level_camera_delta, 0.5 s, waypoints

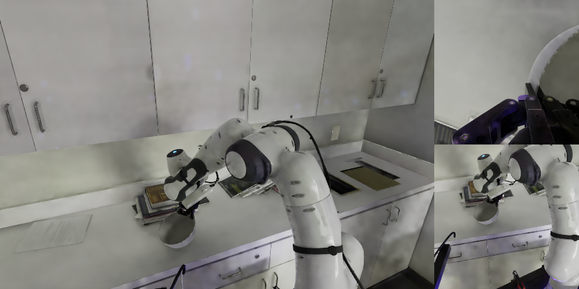R -116 718 958, 15 98 15, -73 21 -65, 3. Camera 837, 0 36 93, 100 0 0

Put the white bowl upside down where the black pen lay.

R571444514540493455497
